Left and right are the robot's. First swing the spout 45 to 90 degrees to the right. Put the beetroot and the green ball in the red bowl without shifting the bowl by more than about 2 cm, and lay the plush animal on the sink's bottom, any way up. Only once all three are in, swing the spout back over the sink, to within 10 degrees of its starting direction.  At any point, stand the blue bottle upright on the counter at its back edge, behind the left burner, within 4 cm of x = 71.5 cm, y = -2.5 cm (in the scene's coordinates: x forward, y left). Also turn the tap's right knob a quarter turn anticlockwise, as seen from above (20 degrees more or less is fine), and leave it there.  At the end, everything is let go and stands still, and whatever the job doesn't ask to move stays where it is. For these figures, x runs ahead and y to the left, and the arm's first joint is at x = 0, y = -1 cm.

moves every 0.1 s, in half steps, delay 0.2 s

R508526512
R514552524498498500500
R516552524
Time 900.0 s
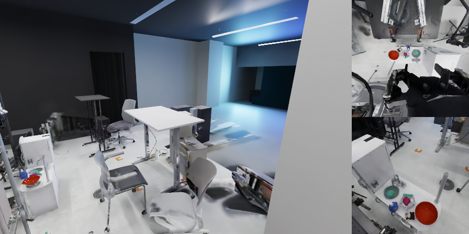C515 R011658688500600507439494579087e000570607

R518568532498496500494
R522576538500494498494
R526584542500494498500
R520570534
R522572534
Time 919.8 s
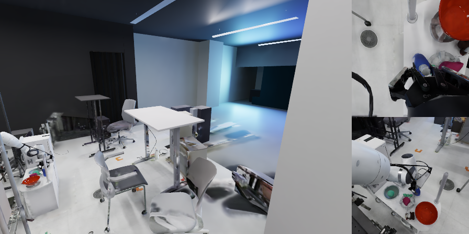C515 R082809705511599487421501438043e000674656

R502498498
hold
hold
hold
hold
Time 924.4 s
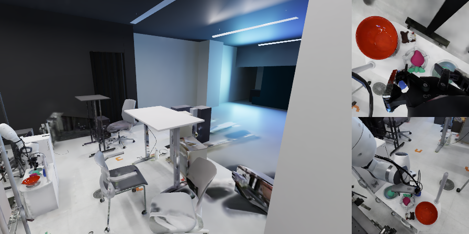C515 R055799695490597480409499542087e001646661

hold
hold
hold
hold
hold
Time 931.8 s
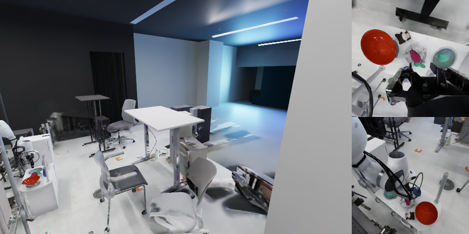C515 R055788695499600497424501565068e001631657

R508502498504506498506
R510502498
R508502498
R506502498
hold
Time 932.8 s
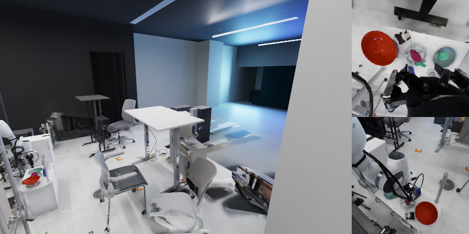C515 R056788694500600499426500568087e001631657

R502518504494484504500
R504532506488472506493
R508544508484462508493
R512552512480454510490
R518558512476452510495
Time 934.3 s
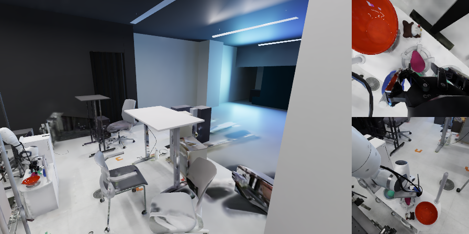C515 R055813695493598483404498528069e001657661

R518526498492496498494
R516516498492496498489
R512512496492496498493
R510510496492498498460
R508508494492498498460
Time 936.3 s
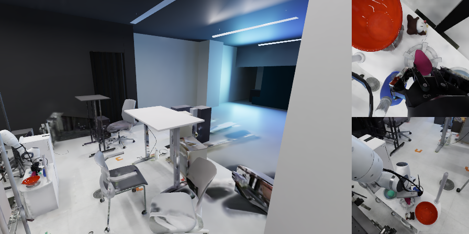C515 R059816696496598480403501526038e000663660

R511382414514500500490
R509416404514498502490
R513440402516496500490
R515456402516496500490
R507466432516496500490
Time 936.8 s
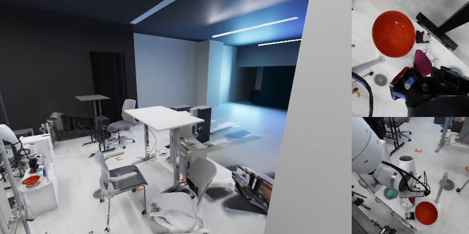C515 R066799686498599485404503528038e004645655

R509468438516494500490
R515468440516494500490
R523468430516494498490
R519466444514496498490
R521478442516496498490
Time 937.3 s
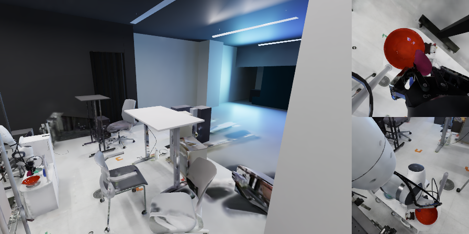C515 R071798670498600490404501528038e009642644

R521490442516494498490
R523498442516494496490
R518520456514494496490
R512536474512496496490
R510544492510496496490
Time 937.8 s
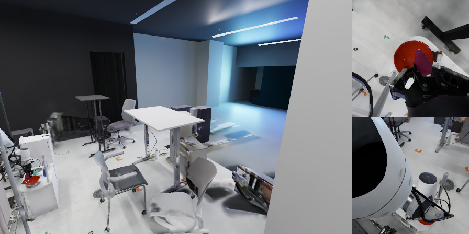C515 R076799657498600495404500528038e012643635

R512544504508496496490
R516536510508496494490
R518526510508496494490
R518518508506496494490
R518512508506496494490
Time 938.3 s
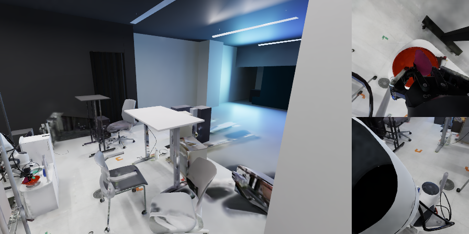C515 R075807654498600496404499528038e013650631

R518510508506494494490
R516510508506494496490
R514510506506496496490
R512506506506496496490
R510500504506496496490
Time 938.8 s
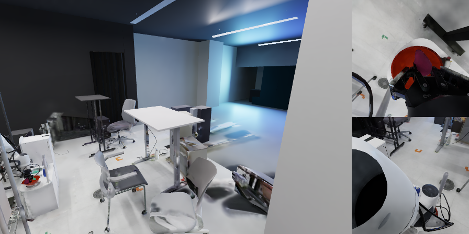C515 R076811654498600497404499528038e013654631

R510494504506496496490
R510492504506496496490
R510490504506496496490
R510490504506496496490
R508490504506496496490
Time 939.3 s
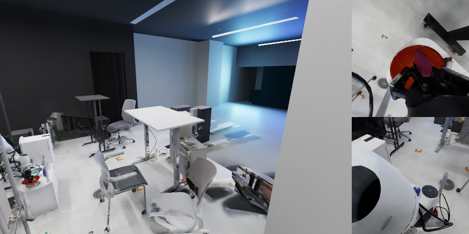C515 R076813654499600497404499527038e013656631

R506492502
R500492500
R496494500
R494496500
R492496502
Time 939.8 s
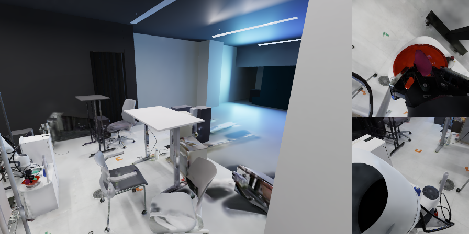C515 R078812655501600500403501525038e013656630

R494496502
R496496500
R498494498
R498494498
R500494498
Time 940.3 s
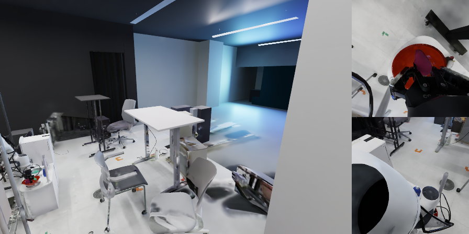C515 R077813655501600500403501525038e013656630

R500496498
hold
hold
hold
hold
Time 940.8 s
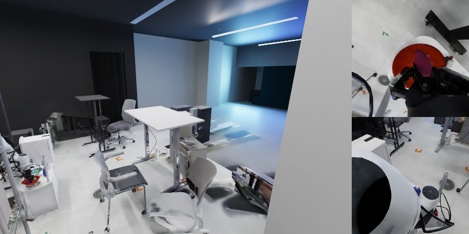C515 R077812655501600500403501525038e013656630

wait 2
R500500498498502500522
R500500498498502500522
R500498498498502500522
R500498500498502500516
R500468500498502500507
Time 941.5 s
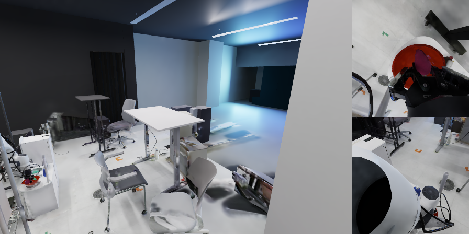C515 R077812655501600500403500525048e013655630

R500440502
R484410522500514502500
R468388544500524502500
R447410565502528504500
R433438581502528504500
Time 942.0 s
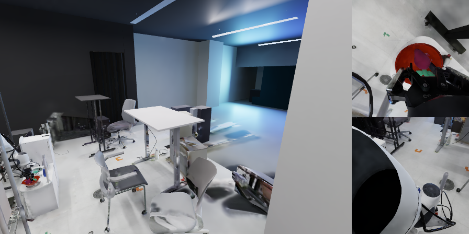C515 R078805656501600500404501528060e013650630

R427468585502526502500
R443488561502520502500
R449498556500520500507
R455500556500522500507
R453498566502524500505
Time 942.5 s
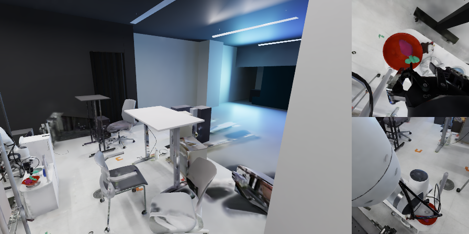C515 R068796670499600501409499541061e010638639

R465496554502518498500
R463496560502520498500
R461496564500522498500
R455496574500524500500
R465496558500518500500
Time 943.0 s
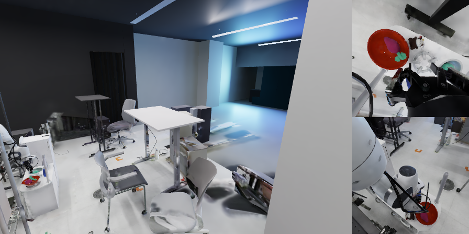C515 R059796680499600502414498552067e008637646

R463496562500518500506
R461496564502520498506
R455496572502524498500
R465498556502518498500
R461498562500520500500
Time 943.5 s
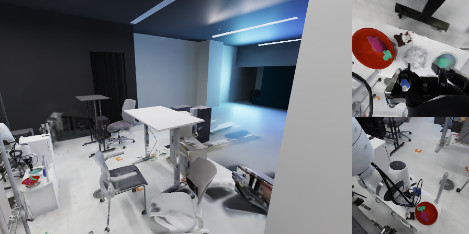C515 R052796692498600503421497561073e003636654

R461498566500522500500
R455498574502524500500
R467498558502518500500
R465500562502518498505
R463500566502520498505
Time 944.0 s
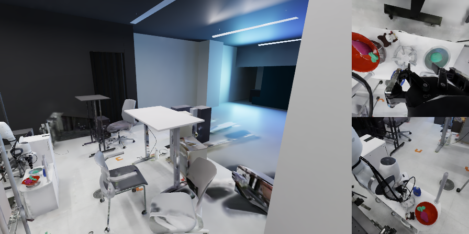C515 R043796704498600503429496570073e000636662

R457500576502524500500
R467502562500518500500
R465508568500518500500
R467516572500520500500
R463522580502524500500
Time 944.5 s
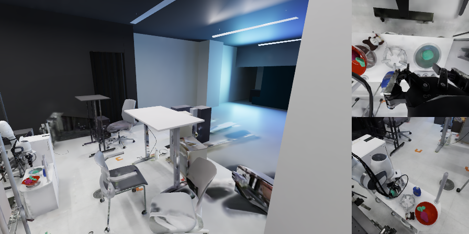C515 R035795715498600504437496577078e000636669

R473524564502518500500
R475550558500518500500
R482574550500520500500
R486588548502522500500
R490584544502518500500
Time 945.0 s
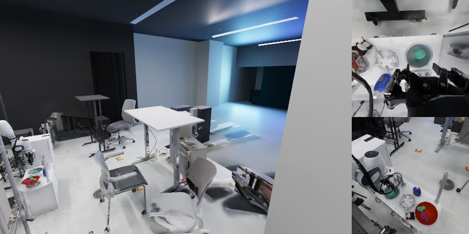C515 R027796725499600505446495584078e000638676

R498582536502516500500
R506574528502514500500
R510566524502514500500
R508560520502512500500
R506554520502510500500
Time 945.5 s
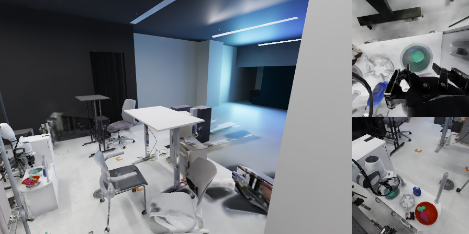C515 R024807729499600505454495589078e000648679

R504548518502508500500
R504544518502508500500
R502544518502508500500
R502542518502508500500
R502540516502506500500
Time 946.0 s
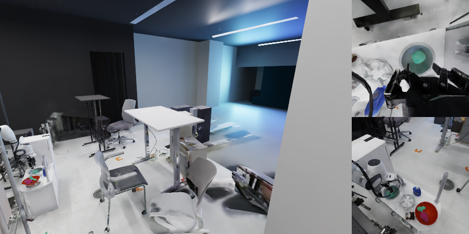C515 R025812730499600506458494590078e000654679

R502534516
R502528514
R502524514
R500522514
R500520512
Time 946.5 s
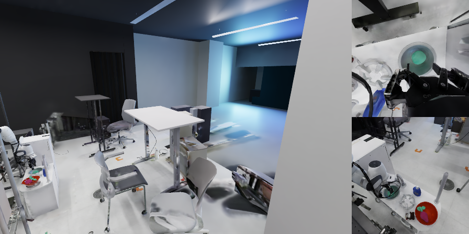C515 R025815730500600506459494591078e000657679

R500520512
R500518510
R500514508
R502508506
hold
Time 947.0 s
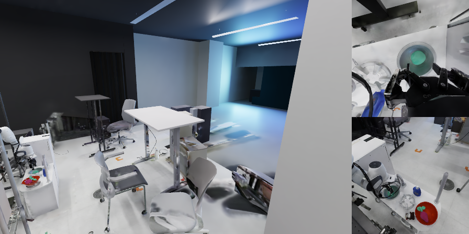C515 R025817731500600507460494592078e000659679

hold
R500496498
R498496496
R496496496
R496496496
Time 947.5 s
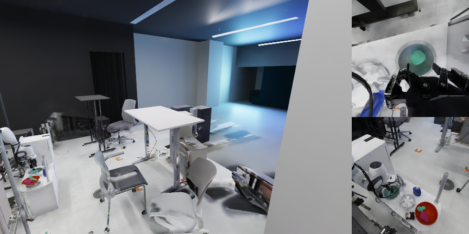C515 R026818732500600507460494592078e000661679

R496496496
R498496496
R498496496
R498496496
R498496496
R498496496
R498496496
R498496498
R498496498
R500494500
R500496500
hold
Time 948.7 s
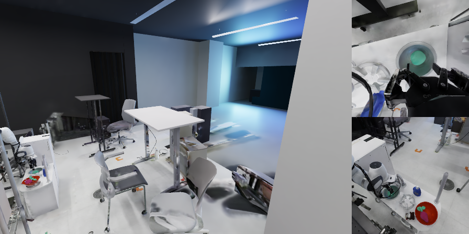C515 R025818732500600507461494592078e000661679

hold
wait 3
R500528502
R500554502
R500584504
R504608508502502500500
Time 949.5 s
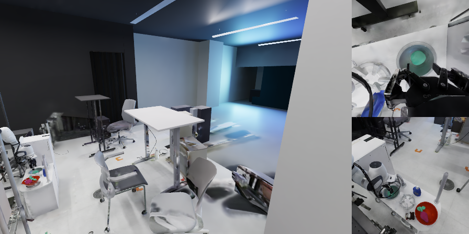C515 R025818731499600506461494592078e000661679

R508600512
R512592514
R516578516
R516558518
R516542518
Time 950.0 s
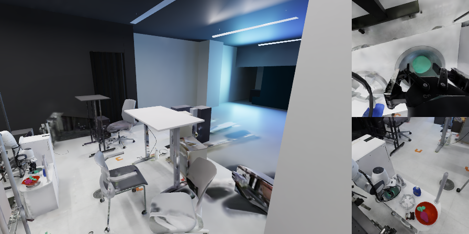C515 R023830730497600505461494592078e000672677

R514530514502500496494
R512524512502498496494
R512520510502498496460
R510520508502498496460
R508520506500498496460
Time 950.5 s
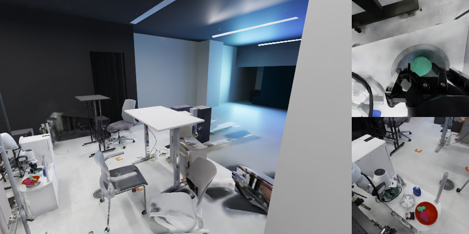C515 R024834731498600506462493592070e000678676

R508518506500498496460
R508514506500498496460
R506514506502498496460
R506514504
R506514504
